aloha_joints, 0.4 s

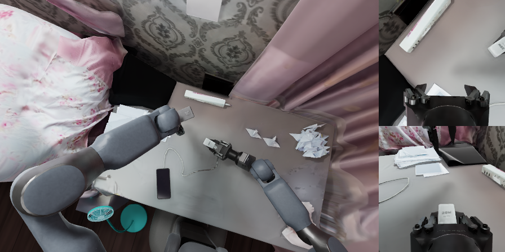R joints -15 55 -46 77 40 -4 -29, 506 59 19, 22 83 -52, 97 -25 1, 37. L joints -58 -57 118 -89 -96 40 10, 555 238 118, 19 -3 -98, -77 -63 -14, 84. Camera 398 140 1021, 17 5 -99, 27 -96 0
[-1.006, -0.990, 2.066, -1.546, -1.672, 0.701, 0.183, 0.81, -0.266, 0.956, -0.799, 1.338, 0.695, -0.077, -0.502, 0.36]

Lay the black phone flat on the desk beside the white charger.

[-1.115, -0.914, 2.149, -1.756, -2.007, 0.698, -0.116, 0.89, -0.266, 0.956, -0.799, 1.338, 0.695, -0.077, -0.502, 0.00]
